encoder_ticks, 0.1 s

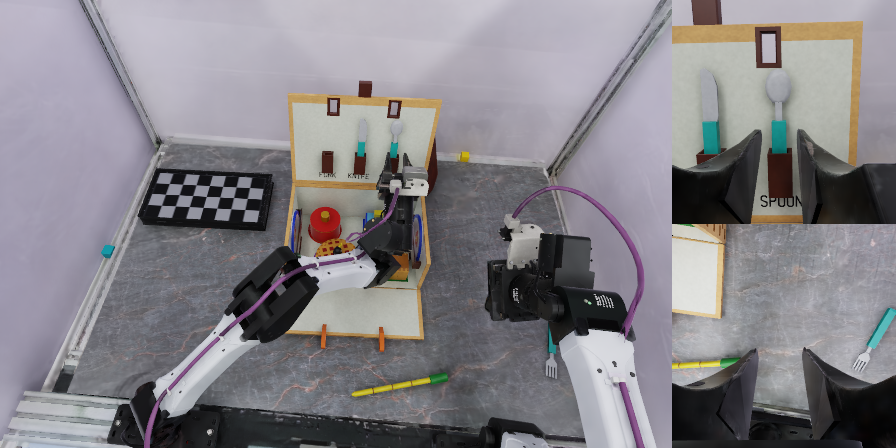R joints -3 60 57 -54 -8 -10, 239 -296 187, 55 11 -83, 19 -98 -1, 40. L joints -50 149 112 77 -45 32, 510 -98 258, 89 4 45, 5 -100 -2, 30. Camera -83 -12 884, 55 3 -83, 8 -100 2
2018,2728,2699,1433,1961,1932,40,1474,3748,3324,2930,1535,2417,30

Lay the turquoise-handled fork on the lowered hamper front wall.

1944,2757,2671,1447,1930,1876,41,1474,3748,3324,2930,1535,2417,30
